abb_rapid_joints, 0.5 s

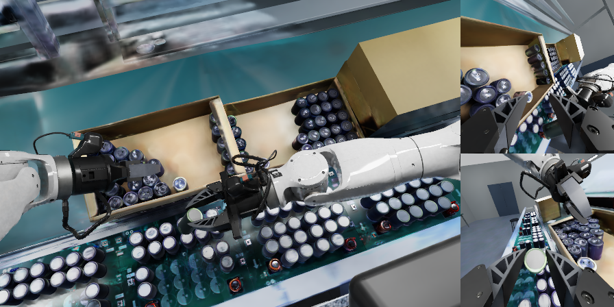R joints -35 -48 -7 -111 61 -1 8, 282 152 220, 6 97 -24, 98 -10 -16, 35. L joints 140 26 -108 -94 -109 28 -47, 401 214 254, 14 -79 -60, -47 -58 66, 48. Camera 98 129 834, 44 -14 -89, -31 -95 0
T_ROB_R: MoveAbsJ [-34.6,-48.4,-6.9,-111.4,60.7,-1.0,8.4], vmax, fine, tool0;
T_ROB_R: g_MoveTo 34.8;
T_ROB_L: MoveAbsJ [140.4,26.3,-108.1,-94.1,-108.8,27.8,-46.6], vmax, fine, tool0;
T_ROB_L: g_MoveTo 48.1;

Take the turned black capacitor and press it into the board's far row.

T_ROB_R: MoveAbsJ [-30.8,-52.4,-8.9,-113.9,59.6,11.0,4.0], vmax, fine, tool0;
T_ROB_R: g_MoveTo 0.0;
T_ROB_L: MoveAbsJ [137.8,31.3,-108.6,-97.0,-102.4,26.3,-39.2], vmax, fine, tool0;
T_ROB_L: g_MoveTo 47.0;
